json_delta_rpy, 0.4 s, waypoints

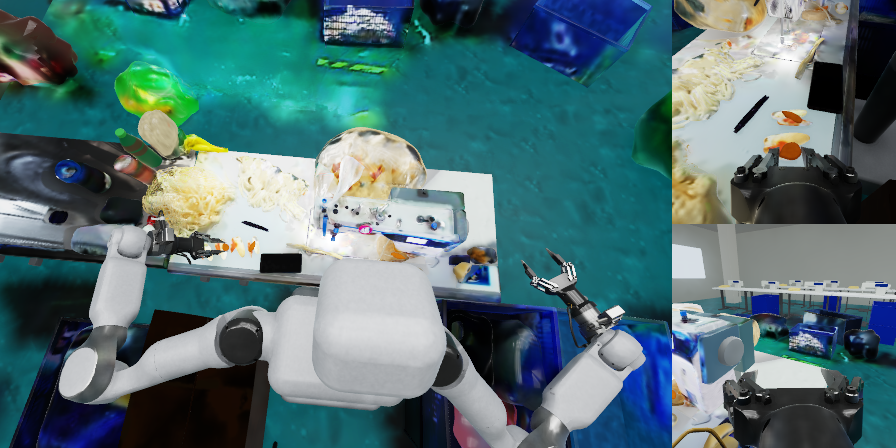R 295 -570 215, 84 47 -26, 49 -87 1, 88. L 269 428 56, 20 -65 -74, -96 -29 -1, 30. Camera 22 18 1155, 32 2 -95, 9 -100 1

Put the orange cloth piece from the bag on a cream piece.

{"left": {"position": {"x": 1.0, "y": 31.0, "z": -31.9}, "rotation": {"roll": 0.6, "pitch": 0.6, "yaw": 0.5}, "grip": 0.24}}
